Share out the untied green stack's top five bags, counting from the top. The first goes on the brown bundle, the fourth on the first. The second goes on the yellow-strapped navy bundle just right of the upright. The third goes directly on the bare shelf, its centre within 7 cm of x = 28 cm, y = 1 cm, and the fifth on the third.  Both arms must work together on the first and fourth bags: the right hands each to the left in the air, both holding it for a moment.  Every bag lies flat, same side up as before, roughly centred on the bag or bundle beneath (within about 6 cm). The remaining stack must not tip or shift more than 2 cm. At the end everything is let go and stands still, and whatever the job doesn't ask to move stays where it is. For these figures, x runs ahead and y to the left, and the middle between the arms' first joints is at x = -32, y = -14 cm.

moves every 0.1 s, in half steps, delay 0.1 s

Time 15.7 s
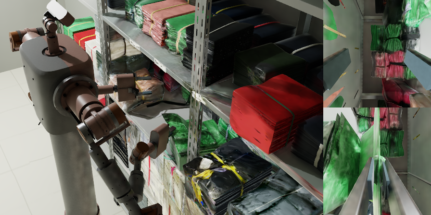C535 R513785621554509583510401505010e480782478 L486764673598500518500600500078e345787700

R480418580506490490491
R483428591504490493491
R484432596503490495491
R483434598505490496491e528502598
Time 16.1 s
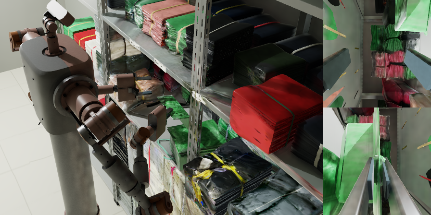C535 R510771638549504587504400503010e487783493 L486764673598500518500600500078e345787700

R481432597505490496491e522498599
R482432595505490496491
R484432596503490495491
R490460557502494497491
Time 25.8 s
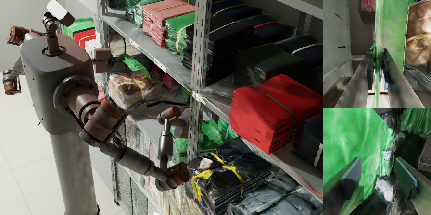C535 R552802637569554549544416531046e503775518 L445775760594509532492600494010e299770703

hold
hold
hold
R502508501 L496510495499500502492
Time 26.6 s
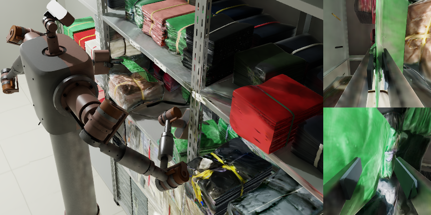C535 R553805638569552550542415531046e503775519 L442779758594513532489599492010e296768704

R497510498 L493514493498500503492
R493506496 L488518490497500505492
R483506494 L486522489497500505492
R474506493e478514498 L487522487497500505492
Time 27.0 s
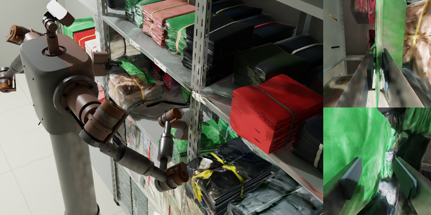C535 R552805638569552550543415530046e502776518 L440782757594516531486599490010e293766703

R471506493e476516497 L487522487495500504492
R469508492 L488522490495500504492
R469508492 L488524490497500505492
R470508491 L488524490496500507492
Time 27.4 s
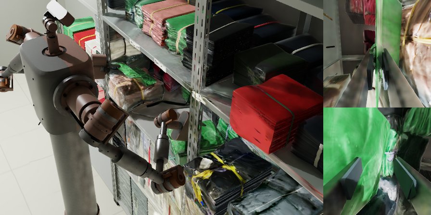C535 R547805636569552550542415530045e499778517 L438786755593520531483598487010e291765703

R477508492 L489526491496500507492
R482506495 L489526491497502505492
R486496496 L491526492497502505492
R489484495 L491526492497500505492
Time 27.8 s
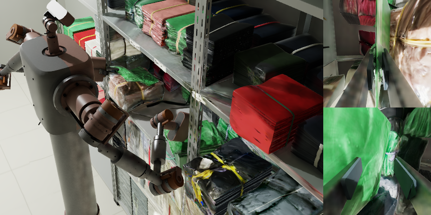C535 R543805635569553549543415531045e497779517 L436792753592525530479597485009e289763704

R486480496 L491526492495500504492
R483480496 L493528493495500504492
R479484496503498499500 L493528496497500505492
R475488494504498498500 L494526494497500505492e497490512
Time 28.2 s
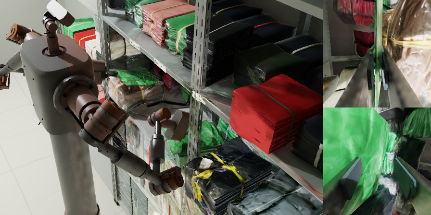C535 R540802634568553550543415531045e497779517 L434796752591528529476596482009e288762704

R473492490502498497500 L493526493496500507492
R472494492 L492528495500502507492
R472494492502498497500 L495518497498500503518e499500497
R472492492 L498506499499500502518
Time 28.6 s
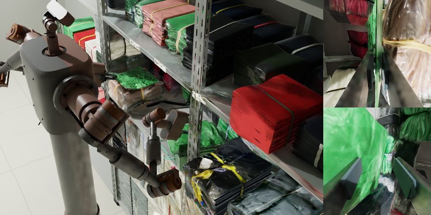C535 R534800633569551552541414530045e494781515 L433801751590532529473594480019e288760706

R472494492502498497500 L501500498498500499507
R474492493502498497500e474514488
R472494492502498497500e473514487 L492494495
R472494492504498498500 L483488489
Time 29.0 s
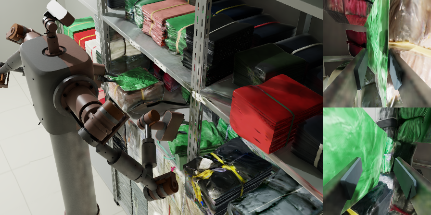C535 R530798631570548553538412529045e491783512 L432801750590532528473594479027e287760705

R471494493 L480486487
R472492492502498497500 L480486487
R472492492 L479484489500502500500
R472494492502498497500 L480484490500504500500
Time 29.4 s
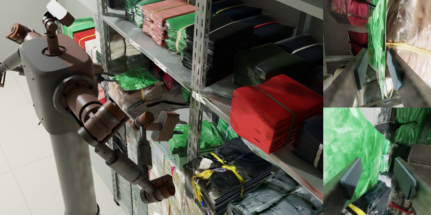C535 R524797629570546555536411528045e488784510 L428798748590532528473594479027e283757703

R472492492e473512487 L480486490500506500506
R472494492502498497500e468512487 L480486487500506500506
R472492492 L479484489502504501505
R472492492502498497500 L479484489502504501500
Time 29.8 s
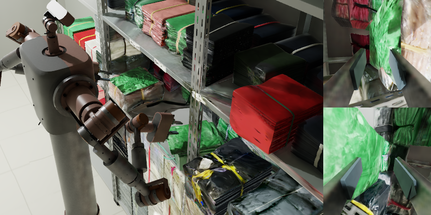C535 R519795627571543556534410527045e484786508 L424795745591532525472594480035e280754701

R474488493 L481482488500506500505
R475488494502498497500 L483482489500508500500
R484492495e475508491 L489490495
R483492496e470510491 L488488497500504500505
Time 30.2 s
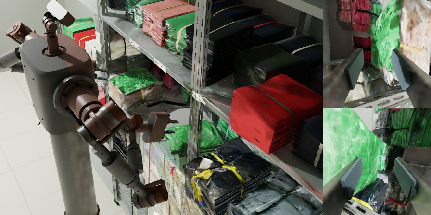C535 R514793626571541558532409526045e480787507 L421792743592532520471594481041e276751699

R480486494503498499500 L485482493500506500505
R477482495 L487478491500508500507
R478482493502498497500 L488478492500508500505e491492492
R478482493 L489476495502510501507e493492493
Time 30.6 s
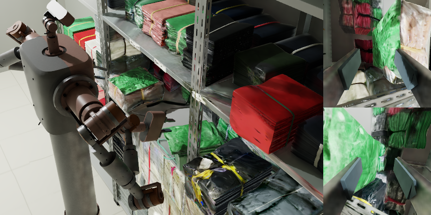C535 R510789625571539559530408525045e476789506 L419787741593532515470594482051e274748698

R477482492502498497500e469508492 L490474496503510499506
R477482492e465508492 L490474496501508498507
R477484492 L490474496500508500506e491482506
R485490498 L494484498e495484508
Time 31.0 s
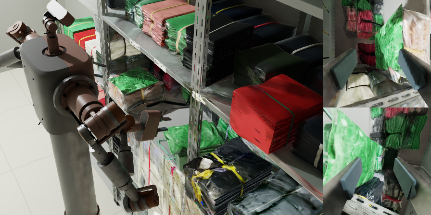C535 R505786624571538560529407524045e472790505 L417782741594532510470594485060e273747698

R496496500 L497496501
hold
hold
hold
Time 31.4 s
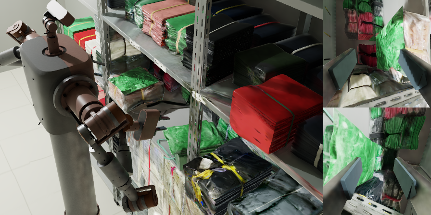C535 R505785624571538560529407524045e471790505 L417782741594532509469594485060e273746698

R496512500504500498500
R494522498508500495500
R490528496508500495500
R492528495507502497500e463506472
R490528496507502497500e455506474
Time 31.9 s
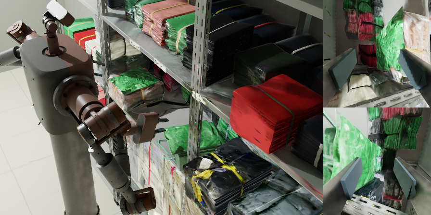C535 R504789624572532562526405519045e468790501 L417782740594532509469594485060e273746698

R490530496508502498500
R490528496507500497500
R490528496507500497500
R493528496507502497500e458502480
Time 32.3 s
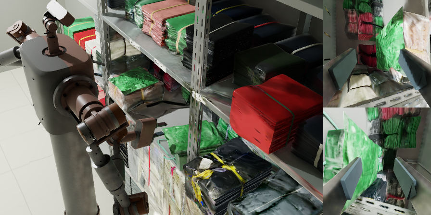C535 R502794623573527563525404512045e462791497 L417782740594532509469594485060e273746698

R493528496505500496500e452502482
R493530496506502499500
R495530497506502499500
R497528498
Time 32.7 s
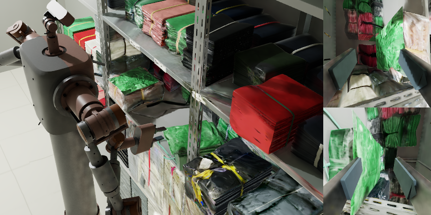C535 R501801622574522563523403507045e455791493 L417782740594532509469594485060e273746698

R496528500503500499500e472500492
R498528499e468500494
R499530497501500498500
R501528498
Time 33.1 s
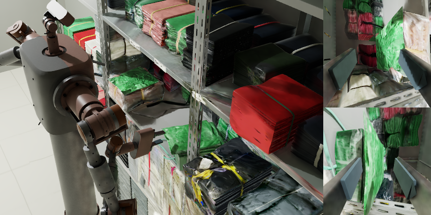C535 R501807622574521563522403505045e452791492 L417782740594532509469594485060e273746698

R502528501
R508524503e486500503
R516522505e486500503
R523514505
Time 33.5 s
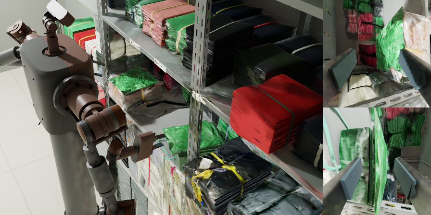C535 R503811623574521564522403506045e451791493 L417782740594532509469594485060e273746698

R526506504
R526502504
R526498507
R525488506
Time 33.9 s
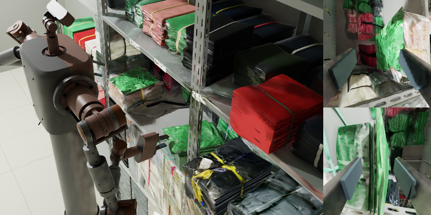C535 R506812624574521564523403505045e452791494 L417782740594532509469594485060e273746698

R521478504
R518472505
R518470505
R511482502502500501460
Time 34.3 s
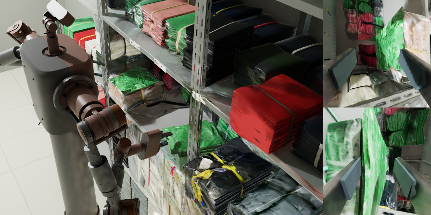C535 R510807625574521564523403505036e455791495 L417782740594532509469594485060e273746698

R504494500502500501460
R500500500500500500474
R500500500500500500491
R500500500500500500491
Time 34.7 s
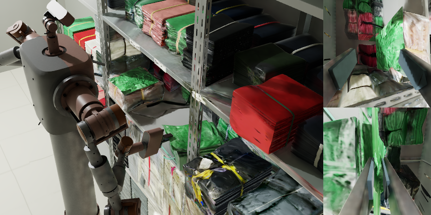C535 R511806625574521564523403505010e456791495 L417782740594532509469594485060e273746698

R500500500500500500491
R486458510502498489491
R474416522506494480491
R465398525508492477491
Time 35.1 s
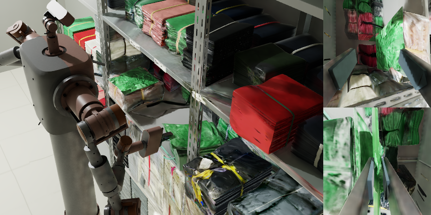C535 R509799626574515565516401504009e455791495 L417782740594532509469594485060e273746698

R463398524509492475491
R457402504510492473491
R453404484511490471491
R446418461512488470491
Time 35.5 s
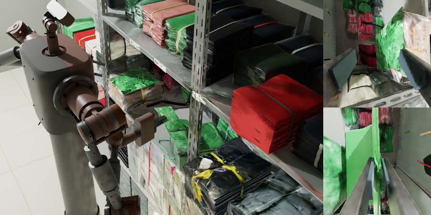C535 R501777628571495570496400497009e455791493 L417782740594532509469594485060e273746698

R444432443510488469491e487486423
R444440431510488469491e482480413
R447442426512488470491
R462442421509490470491
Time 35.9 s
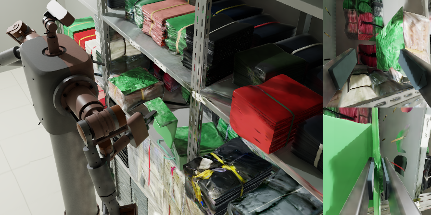C535 R488762613560472575474405485009e456786476 L417782740594532509469594485060e273746698

R479438418508492472491e518464412
R506438416508494477491e515458413
R527440417508496479491
R539440420507498481491
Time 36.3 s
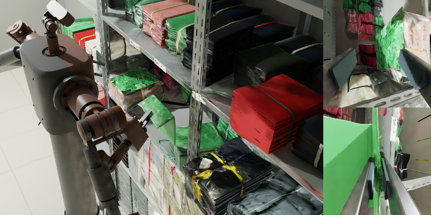C535 R490750596552458575460411478009e462778459 L417782740594532509469594485060e273746698

R543440421506498483491e532444423
R543440421506498483491e524438425
R544442419505500482491
R526466452503500488491
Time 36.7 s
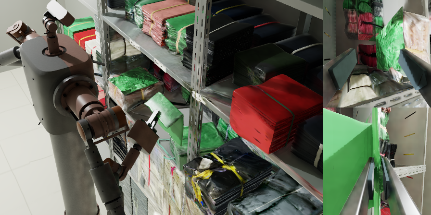C535 R498739582546450573452416473009e468769448 L417782740594532509469594485060e273746698

R509490487
hold
hold
hold
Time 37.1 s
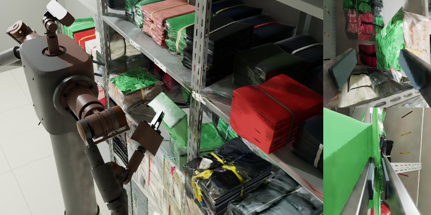C535 R499738580545449573450418473009e471763442 L417782740594532509469594485060e273746698

hold
R510508488498500503491e499488487
R538526451496504510491e495456456
R571542403490508515491e494412420
R589546367485508519491e498366399
R596530350484506518491e508332398
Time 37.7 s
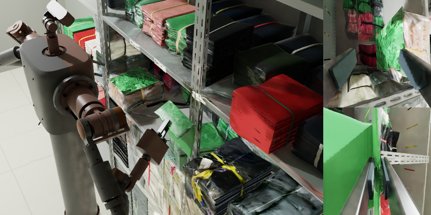C535 R512745563553457574460411478009e471748432 L417782740594532509469594485060e273746698

R591506354486502515491e523312415
R577484376487496513491e538310444
R560468410489490510491e545326470
R543466447493490507491e543364492
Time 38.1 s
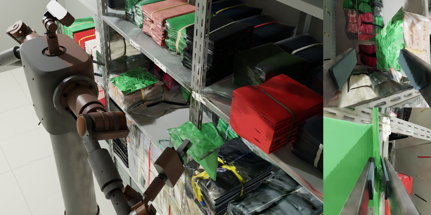C535 R528743538555469578471406483009e476717419 L417782740594532509469594485060e273746698

R526476474495492504491e531416500
R508490491e513464501
hold
hold
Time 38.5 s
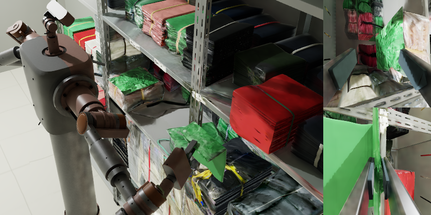C535 R531740535552472580474405484009e481702418 L417782740594532509469594485060e273746698

hold
hold
R505502503e498506499
R515510517500496500491e493530500
R532522535499490497491e487564501
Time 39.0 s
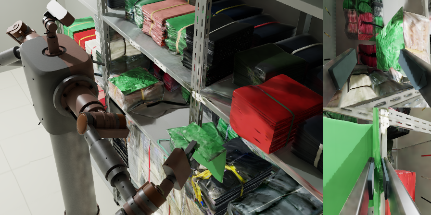C535 R532742537550473582474405484009e480709419 L417782740594532509469594485060e273746698

R552530552500490496491e488598511
R576538567498490496491e497622524
R599540579496492500491e509634541
R621534586494498501491e523638560
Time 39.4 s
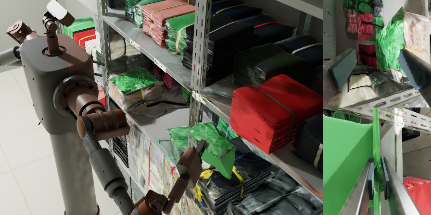C535 R549751552545476586476404485009e481730426 L417782740594532509469594485060e273746698

R637526594494502506491e539632580
R643514596493506507491e555618592
R638500588495508508491e561594598
R621488577498508511491e560570592
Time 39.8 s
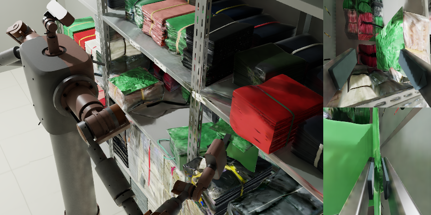C535 R574755568549483586483402490009e488749439 L417782740594532509469594485060e273746698

R594484560498508506491e549548576
R556486538501506503491e531526548
R523492517e513510520
R504498505
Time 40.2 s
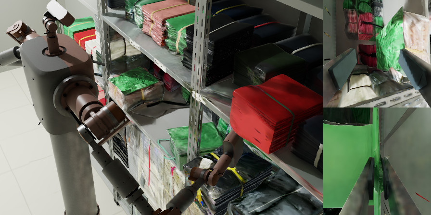C535 R587753576553484584486401491009e495757450 L417782740594532509469594485060e273746698

hold
hold
hold
hold
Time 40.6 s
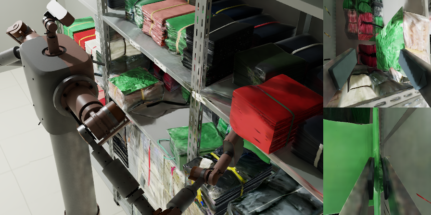C535 R587753576553485584486401491009e495758450 L417782740594532509469594485060e273746698

R493506496498500503491e495496492
R476518482495500508491e478494479
R451532469493498515491e454492461
R434542455490500520491e438486449
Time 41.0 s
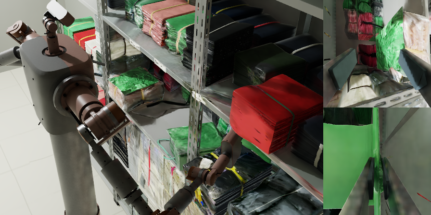C535 R580757572553491584493400494009e489756445 L417782740594532509469594485060e273746698

R423542449487500520491e429478440
R421534450487500520491e431468442
R427530454485500516491e438464449
R441518462489500514491e453466458
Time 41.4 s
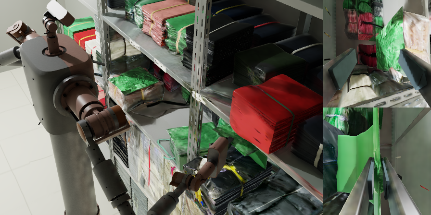C535 R565764562554506584507400503009e478752436 L417782740594532509469594485060e273746698

R463510476493500507491e471478475
R485504490e488490490
R497502498
hold
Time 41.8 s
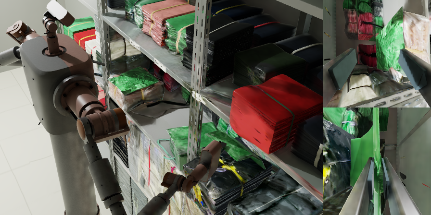C535 R562765560554509584509401505009e473749432 L417782740594532509469594485061e273746698

hold
hold
R493510496498500503491
R488518492497500505491
R485522490497500505491
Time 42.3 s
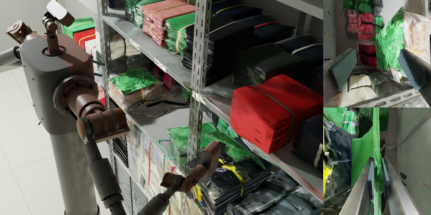C535 R561767559553511584511401507009e472748431 L417782740594532509469594485061e273746698

R485522490497500505491
R485522490497500505491
R485520490497500505491
R485522490496500507491
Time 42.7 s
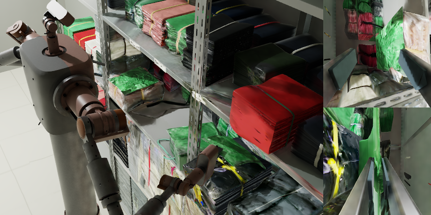C535 R558771558553515584514401509009e470747430 L417782740594532509469594485061e273746698

R485522490496500507491
R487522491497500505491
R487522491497500505491
R487522491497500505491
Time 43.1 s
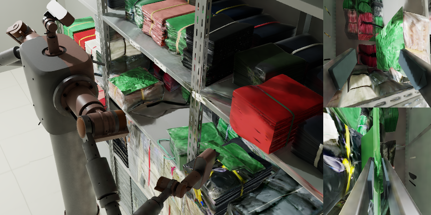C535 R555775556552519583518402511009e469745429 L417782740594532509469594485061e273746698

R487524491497500505491
R488526492497500505491
R488526492497500505491
R488526492496500507491
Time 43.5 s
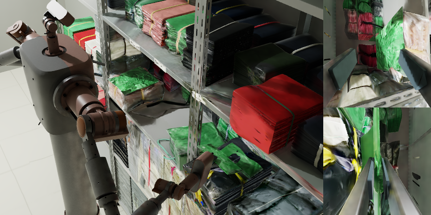C535 R553779555552522583521403513009e467745428 L417782740594532509469594485061e273746698

R490528494496500507491
R492528495497500505491
R492528495497500505491
R492526495497500505491
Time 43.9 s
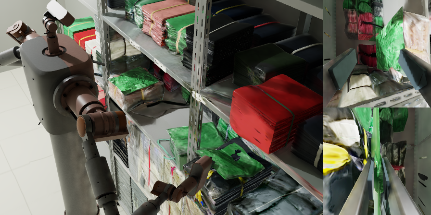C535 R551784553551527582525404516009e467744427 L417782740594532509469594485061e273746698

R492526495497500505491
R492528495496500507491
R493528496496500507491
R497516498498500503517
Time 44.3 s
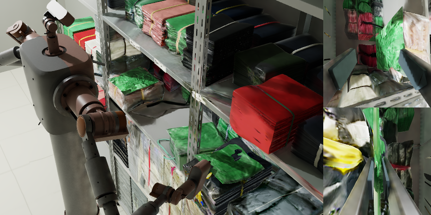C535 R549790552549531581529406519009e467744427 L417782740594532509469594485061e273746698

R498506499500500500517
R500500500500500500508
hold
hold
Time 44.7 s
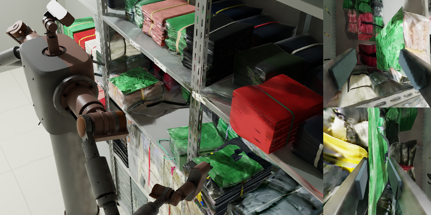C535 R549791552549532581529406519026e467743427 L417782740594532509469594485061e273746698

hold
R489490488
R475478477
R460466463500500500508
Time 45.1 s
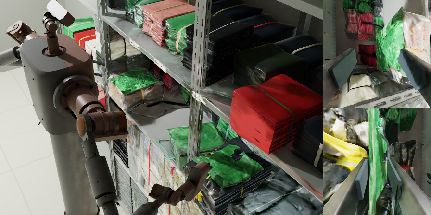C535 R546788549549531581529406519028e463738424 L417782740594532509469594485061e273746698

R451458454500500500508
R440450445500500500514
R434444439499500502512
R458468462
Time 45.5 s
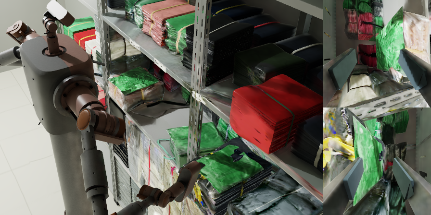C535 R535778539549531581529406518045e456727419 L417782740594532509469594485061e273746698

R487494487
hold
hold
hold
